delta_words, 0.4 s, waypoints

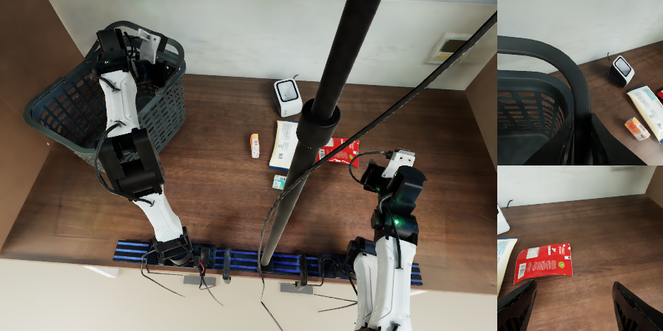R 384 715 409, 26 42 87, 96 1 -29, 65. L -214 604 671, 54 50 68, 83 -17 -53, 16. Camera 913, 1 87 50, 100 -1 0

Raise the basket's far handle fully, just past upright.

R right 0 cw 1 close 1 L left 7 up 14 near 7 tipaway 3 tipleft 2 close 8
